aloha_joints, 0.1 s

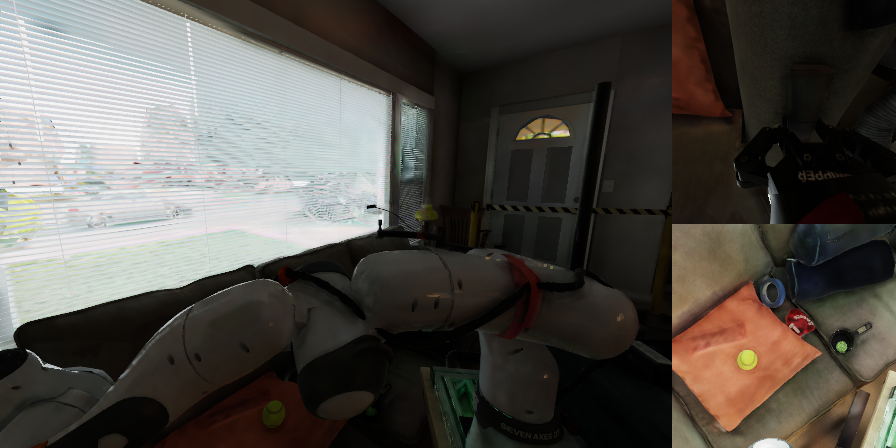R joints 25 81 -26 -41 17 133 39, 831 168 266, 27 -14 -95, 45 89 0, 52. Camera 245 458 833, 15 -97 -17, -99 -15 -1
[0.438, 1.414, -0.457, -0.720, 0.299, 2.314, 0.687, 0.59]

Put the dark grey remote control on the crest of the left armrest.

[0.438, 1.417, -0.459, -0.715, 0.297, 2.311, 0.691, 0.13]
